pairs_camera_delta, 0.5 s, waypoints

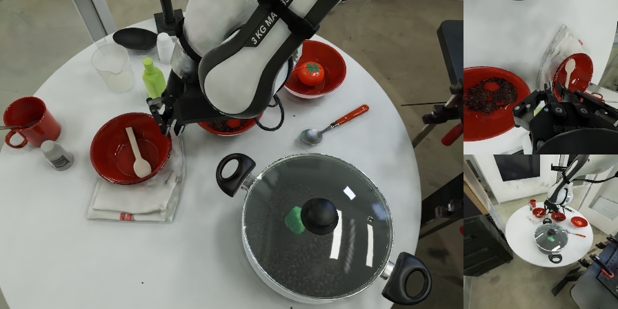R -122 -50 699, -37 57 74, -85 12 -52, 24. Camera 667, -2 -46 -89

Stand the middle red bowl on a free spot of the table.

position x=-2 y=+0 z=+0 rotation rx=+0.4 ry=-0.2 rz=+0.1 grip=-2
